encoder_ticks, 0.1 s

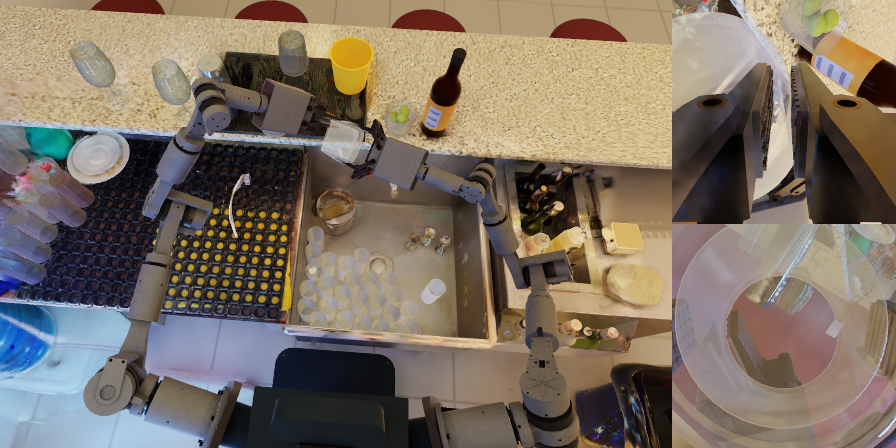R joints -41 72 83 -98 74 53 132, 593 11 767, 44 89 -15, -80 31 -52, 77. L joints -9 79 -69 -59 -72 87 -111, 627 42 802, 32 -70 -64, 65 -32 69, 8. Camera 20 -3 1602, 39 2 -92, 7 -100 1
1584,2872,2990,937,2890,2652,3546,77,1947,2946,1268,1379,1234,3036,782,8

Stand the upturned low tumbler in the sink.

1681,2835,2959,967,2871,2763,3598,36,2037,2934,1208,1312,1217,2972,766,0
